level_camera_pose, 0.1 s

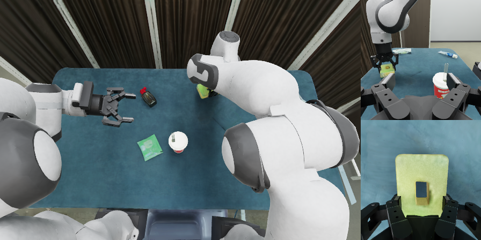R 134 813 497, -10 100 -2, 36 2 -93, 57. L -169 635 309, 98 21 1, 1 0 -100, 85. Camera 877, 0 92 38, 100 -1 0
R534703374490600498536502407057 L458659327598521501501500400085

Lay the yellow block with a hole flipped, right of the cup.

R535696369468595494532505406045 L468661332598517502502500400085
